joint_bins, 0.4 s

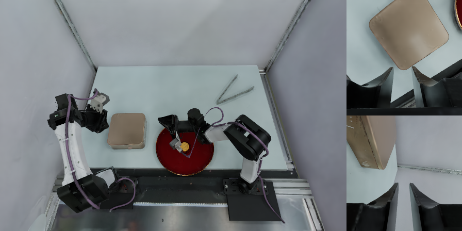R joints 43 107 44 50 -44 -100, 278 93 143, 1 99 -17, -1 17 99, 18. L joints 25 63 68 -70 32 50, 223 338 221, 55 -34 -76, -53 -85 0, 30. Camera -169 6 959, 51 3 -86, 2 -100 -2

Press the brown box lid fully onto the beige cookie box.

done
